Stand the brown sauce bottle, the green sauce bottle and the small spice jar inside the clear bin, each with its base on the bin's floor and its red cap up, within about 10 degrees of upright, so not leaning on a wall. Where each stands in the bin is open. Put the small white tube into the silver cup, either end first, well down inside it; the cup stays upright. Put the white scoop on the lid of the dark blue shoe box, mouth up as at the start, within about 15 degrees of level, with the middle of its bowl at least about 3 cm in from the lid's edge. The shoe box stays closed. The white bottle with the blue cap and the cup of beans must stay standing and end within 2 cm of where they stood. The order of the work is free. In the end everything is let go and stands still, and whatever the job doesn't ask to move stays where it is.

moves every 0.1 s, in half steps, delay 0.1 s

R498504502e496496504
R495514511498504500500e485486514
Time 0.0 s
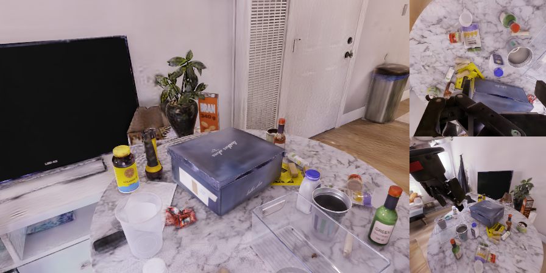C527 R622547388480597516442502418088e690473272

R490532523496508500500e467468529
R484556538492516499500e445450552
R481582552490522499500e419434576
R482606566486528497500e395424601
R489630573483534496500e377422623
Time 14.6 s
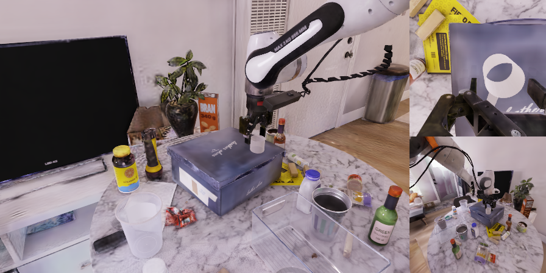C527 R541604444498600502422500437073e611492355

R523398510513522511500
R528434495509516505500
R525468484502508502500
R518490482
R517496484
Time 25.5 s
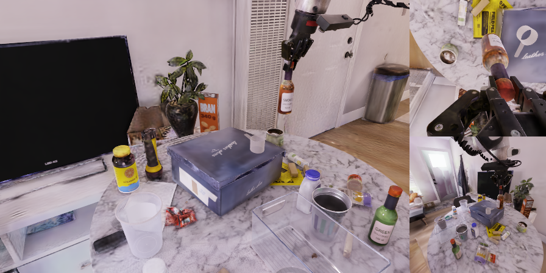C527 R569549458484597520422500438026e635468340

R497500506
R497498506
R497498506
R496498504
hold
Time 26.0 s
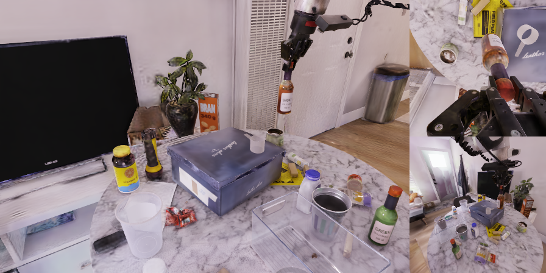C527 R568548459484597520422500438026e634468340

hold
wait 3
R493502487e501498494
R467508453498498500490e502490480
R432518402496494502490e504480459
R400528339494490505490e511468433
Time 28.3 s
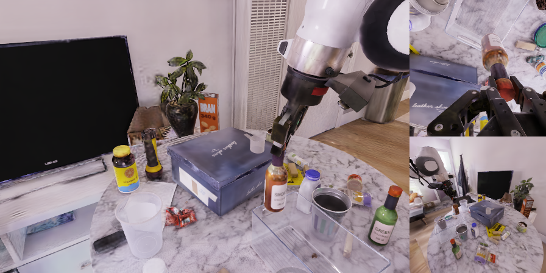C527 R539570363481597512442499419026e647457306

R522498500504504504490
R522498500504504504490
R522498500
R518498500
R512498501
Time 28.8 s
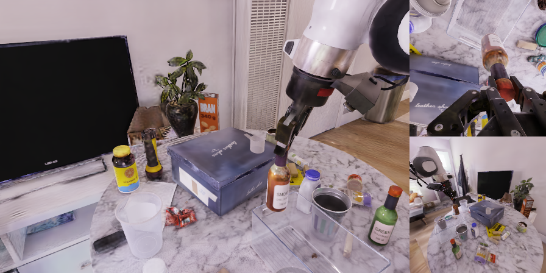C527 R542570363479597514441499420026e649457304

R504498500
hold
R494500501
R494502501
R494502501
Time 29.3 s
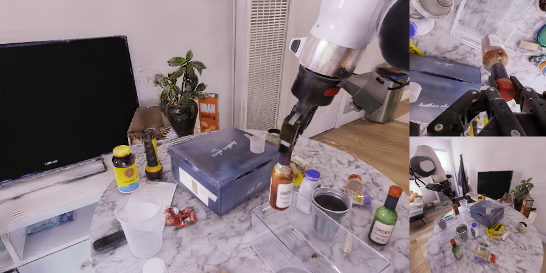C527 R543570363479597515440500420026e651457303

R494502501
R494502501
R494502501
R494502501
R494502503
R494502503
R494502503
R494502503
R496500500
hold
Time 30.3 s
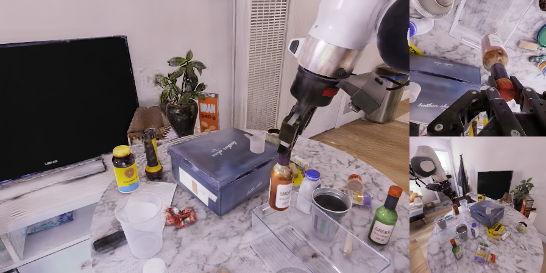C527 R542570363479597515440499420026e650457304

hold
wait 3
R503518494
R503536488500498498490
R503558488
R505572489
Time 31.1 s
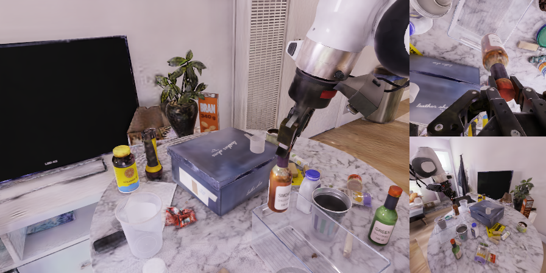C527 R541572363480597515441500419026e648457305

R507580493
R508582497
R508580499
R508580499
R508578497
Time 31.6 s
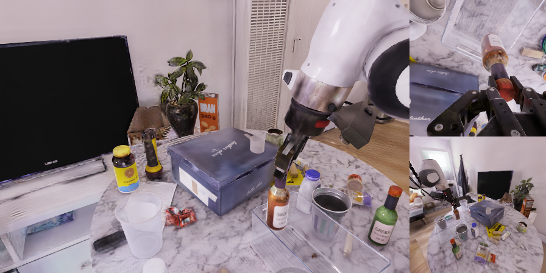C527 R541587362480597514441500419026e641459311

R508578497
R508578495
R508578495
R508570495
R508562497
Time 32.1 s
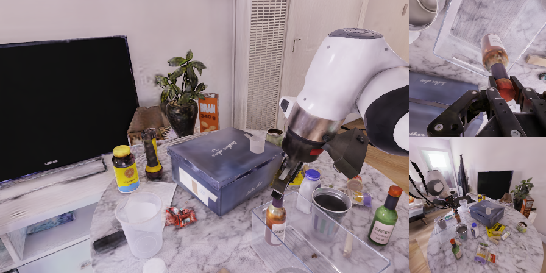C527 R541600362480597515441500419026e633461319

R508548501
R508536503
R506522503
R504514502
R502506500
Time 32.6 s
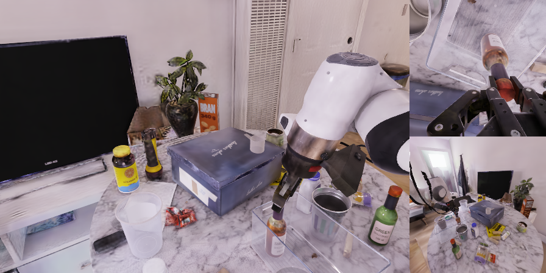C527 R542607362480597514441500419026e628464324

hold
R502500500502500502531
R502500500502500502531
R502500500502500500530
R506502497500500500521
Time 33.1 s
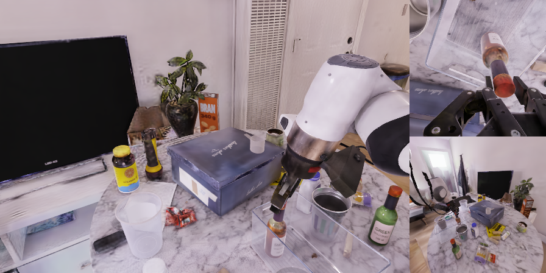C527 R541607362479597515441500419045e628464324

R508480497500500498512
R508456497
R512432497
R518416496
R524432496
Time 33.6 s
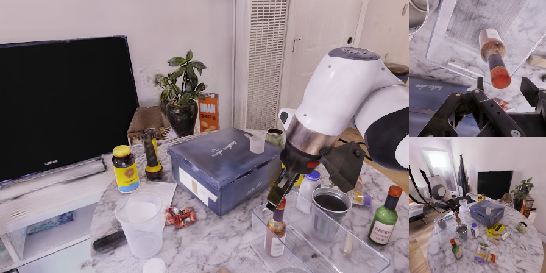C527 R539600362478596515440499420057e631462321

R528456495
R530482495499496494500
R529498493497496494500
R529504493497498494500
R522500496
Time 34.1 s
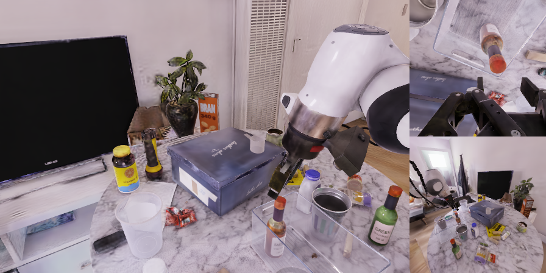C527 R541596362479597515441500419057e635460316

R514496497
R506494497
R502494498
hold
hold
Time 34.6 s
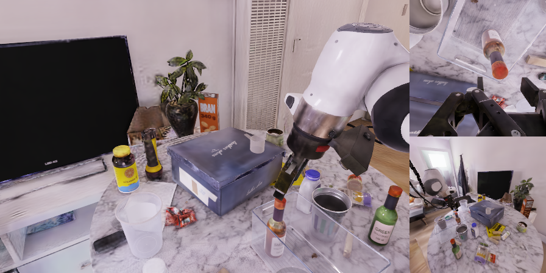C527 R543595362480597515441500419057e636460315

hold
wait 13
R520500516500502498500e506498499
R579496548499512492500e533492485
R665488584498524482500e569484463
R751476600496536476500e608480431
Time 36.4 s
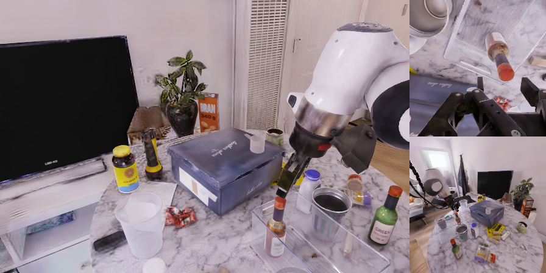C527 R551597367484598515437502422057e640459314

R706470570498528482500e598482432
R733464537492530485500e617486404
R743470494485534487500e627496383
R752480463477536492500e634506370
R719486442478532498500e626516369
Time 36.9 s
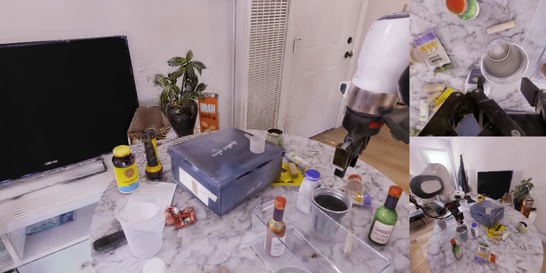C527 R596595378501600507421505439057e654457304

R651488437484522504500e599520388
R577488450492512505500e566518417
R529488467498504504500
R508490483
R503494492
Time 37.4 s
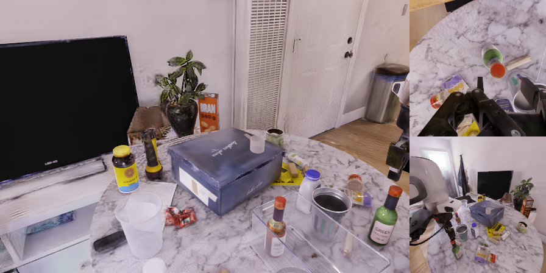C527 R615594371501600500415501447057e666459292

R501494494
R502494496
R502494496
R502496498
R502498498
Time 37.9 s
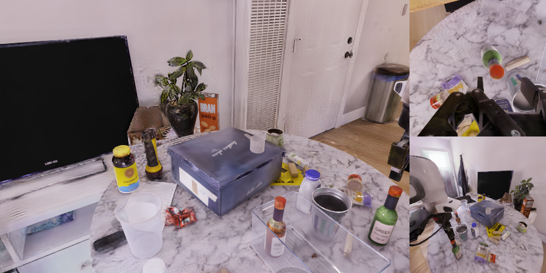C527 R615593371501600500415500447057e667459291

hold
hold
hold
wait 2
R500518502500500500506
R502536500500500500506
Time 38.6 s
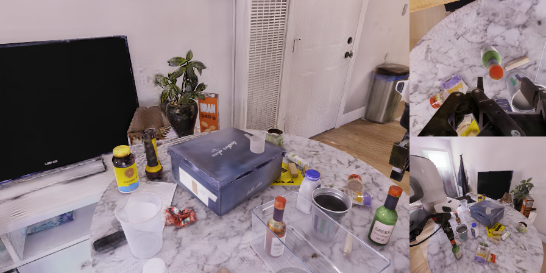C527 R615594370500600500415500447061e667459291

R500554502
R498568504
R497570508
R497568510
R497558512
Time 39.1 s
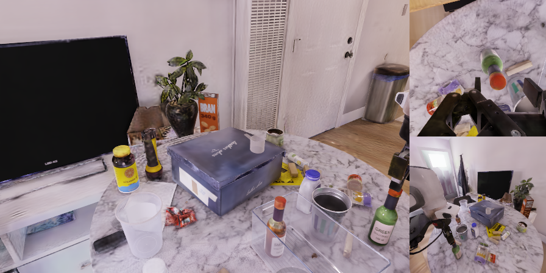C527 R616602369500600500415500447063e663458296

R495550513
R495538511
R495528511
R493520511
R493514513
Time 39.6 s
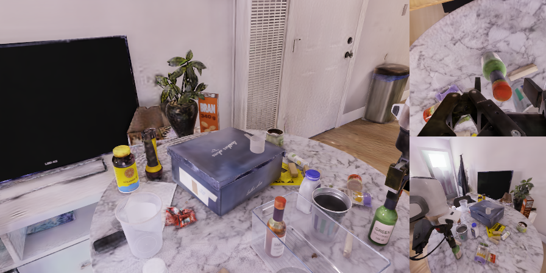C527 R616607369501600499415500447063e659457302

R493512513
R493510513
R493510513502500502460
R495510511500500502460
R495508507500500500460
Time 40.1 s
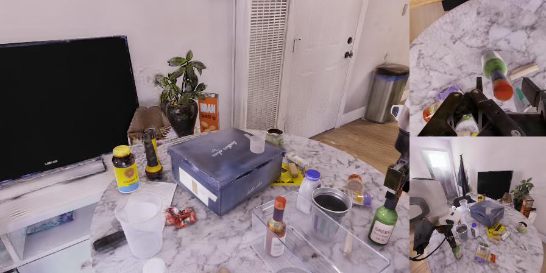C527 R616608370500600500415500447050e658457304

R494504505500500500460
R494500503500500500461
R496498500500500500470
R496498498500500500475
R498498498500500500475
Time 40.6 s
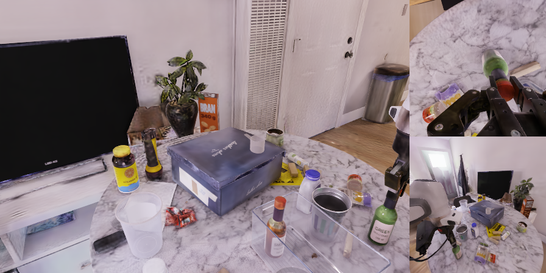C527 R615609371500600500415500447026e658457304

R494452499500500500475
R492406497
R484362498500490500490
R476330496502482502490
R465320491504474504490
R458324486504470504490
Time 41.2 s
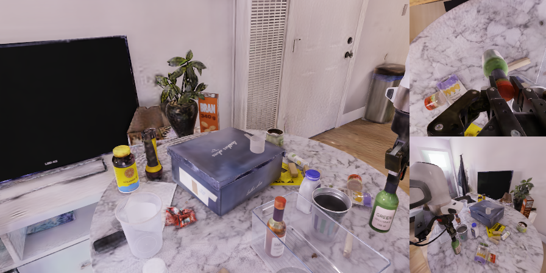C527 R612591372501600498419500441026e666459295

R442338484504468502490
R428352485502468502490
R446396487502476500490
R471438491500486498490
R495470492500494496490
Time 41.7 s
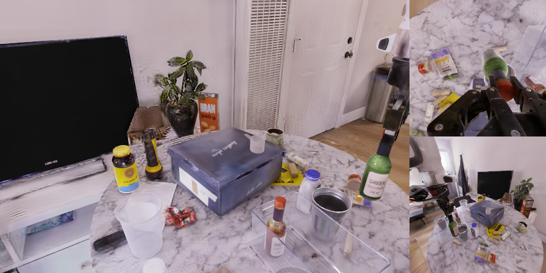C527 R600568371499600501430500428026e675462285

R507484493
R509486493
R508486495
R506486497
R506486499
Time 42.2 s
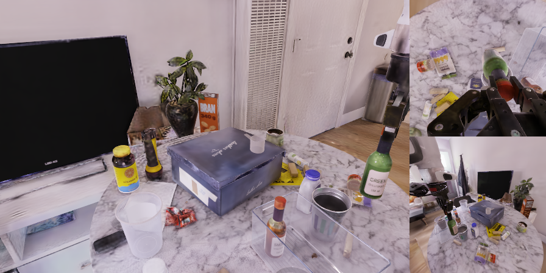C527 R600568370500600500431500427026e675462285

R506490501
R506494501
R506498501
R504500500
hold
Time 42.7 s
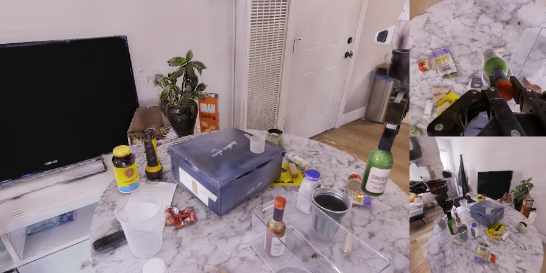C527 R600566370500600500431500427026e675462285

hold
R502504498
R502504498
R502504498
R502504498
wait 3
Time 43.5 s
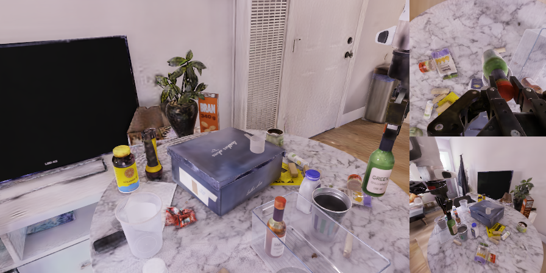C527 R601566370501600500431500427026e674462285

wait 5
R483498508500498500490e489494513
R437494518502490500490e462480546
R372494527502480498490e420466588
R302502526500468498490e374458631
R252520514494462497490e335462659
R300530510492474497490e355472637
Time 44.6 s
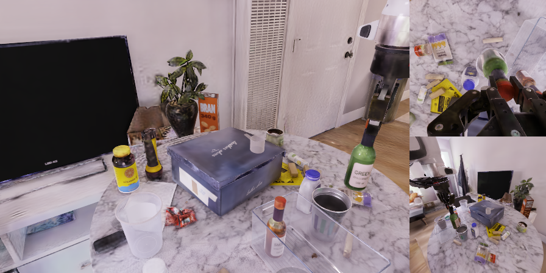C527 R583563371500600505441504419026e668460291

R311546501489476495490e354486627
R355546500490484497490e379498600
R398532502492490499490e415502571
R434520504494496499490
R462510506
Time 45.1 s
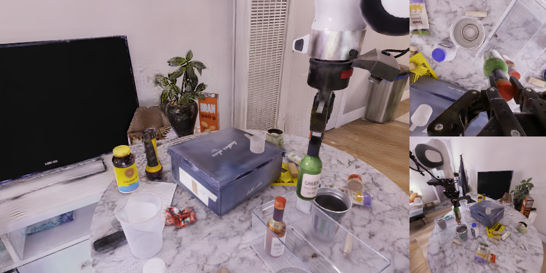C527 R559569370501600501451502413026e651457306

R474506505
R480504502
R482506500
R484506500
R488506499
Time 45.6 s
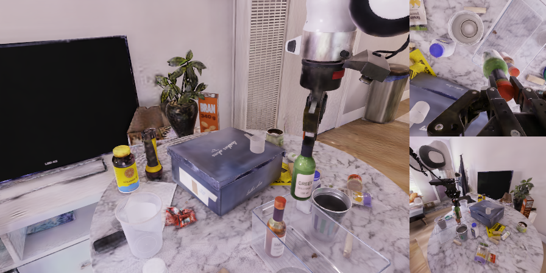C527 R557569370501600501452501413026e649457308

R494506501
hold
hold
R504496500
R504496498
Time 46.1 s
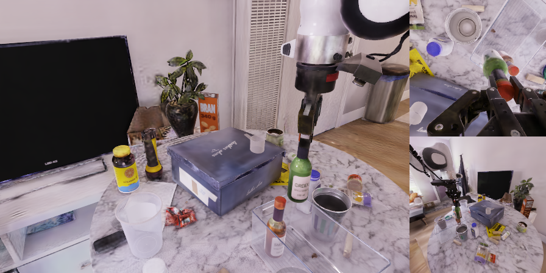C527 R556570371501600500451500413026e647457310

R504496496
R504496496
R504496498
R504496498
R504496498
R504496500
R504496500
R504498500
hold
